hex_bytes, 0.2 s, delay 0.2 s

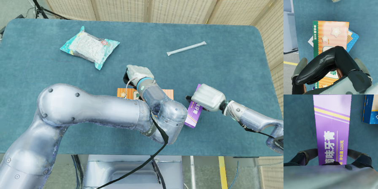R 263 730 226, 2 100 -3, -88 3 47, 51, tips -6 93 117, -24 139 137, -25 77 86, -40 78 73, -56 70 69. L 11 630 247, 0 98 -22, -2 22 98, 95, tips 11 69 133, 25 153 141, 32 71 98, 44 75 81, 57 70 67. Camera 822, 4 94 34, 100 -4 0

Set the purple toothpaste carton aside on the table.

7FA80285B7FE7FC7FAFFF8008008008008008008008008008008008008008008007E27FC83180780780F005800800800800800800800800800800800800800800800
